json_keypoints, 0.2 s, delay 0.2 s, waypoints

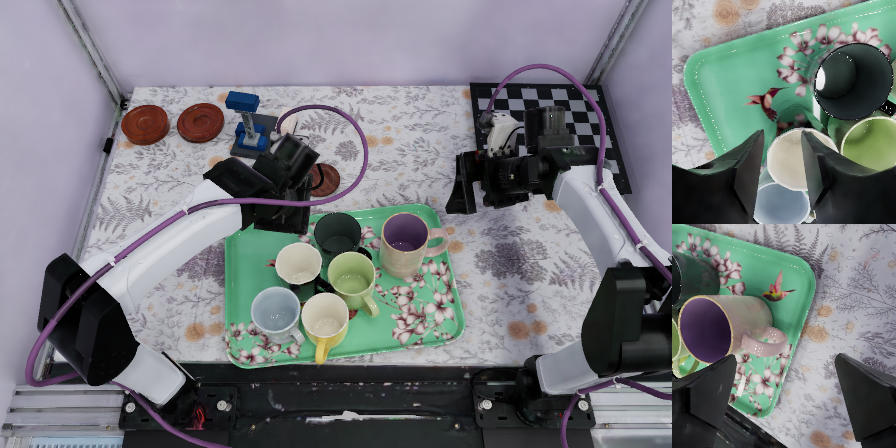R 329 -212 161, 43 51 -75, 40 -85 -35, 89. L 284 111 168, 51 -8 -85, -15 -99 0, 32. Camera -182 7 948, 51 2 -86, 0 -100 -3
{"right": {"points": [277.0, -273.2, 250.5, 306.9, -166.2, 179.9, 350.4, -258.1, 142.3]}, "left": {"points": [222.5, 120.3, 270.8, 280.2, 85.3, 168.2, 288.1, 136.8, 168.3]}}

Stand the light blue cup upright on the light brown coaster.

{"right": {"points": [277.0, -273.4, 250.7, 307.0, -166.3, 180.1, 350.5, -258.4, 142.5]}, "left": {"points": [160.1, 148.4, 273.8, 213.6, 120.3, 166.9, 217.4, 171.9, 167.8]}}
